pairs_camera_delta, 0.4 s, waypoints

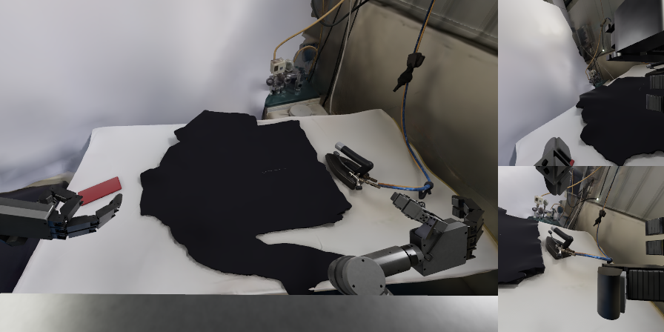R 429 104 592, 1 -50 87, -94 -29 -16, 124, tips -60 -28 152, -103 -170 146, -79 -190 142, -6 -90 64. L -436 73 599, -6 -51 86, 100 -7 3, 128, tips -62 47 147, -94 191 126, -73 217 120, -11 105 32. Base. Camera 775, 0 -64 -77

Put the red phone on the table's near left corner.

R: position x=+0 y=+0 z=+0 rotation rx=+0.1 ry=+0.0 rz=+0.1 | L: position x=-29 y=-86 z=+37 rotation rx=+4.3 ry=-3.4 rz=-25.0 grip=+1 thumb thumb_x=+0 thumb_y=+0 thumb_z=+0 middle middle_x=+0 middle_y=+0 middle_z=+0
